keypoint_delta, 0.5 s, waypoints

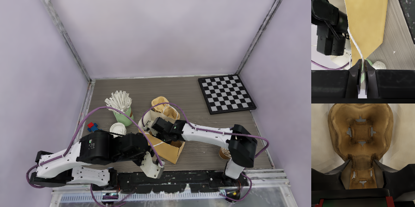R 16 864 322, -37 91 20, 48 0 88, 45. L -59 630 222, 54 79 27, -43 54 -72, 6. Camera 940, -2 83 56, 100 3 0

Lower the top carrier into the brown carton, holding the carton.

R504522501507501509496501490 L500500500502498504498502497
